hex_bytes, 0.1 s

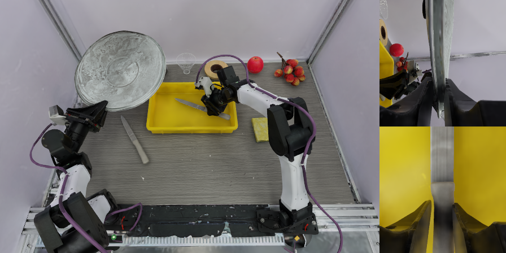R 70 814 549, -55 79 26, 46 2 89, 24. L -303 599 433, 29 -10 95, -3 -99 -9, 8. Camera 853, -2 87 50, 100 3 0

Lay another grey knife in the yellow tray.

8008008007FB80C7FCFFF800800800800800800FFF
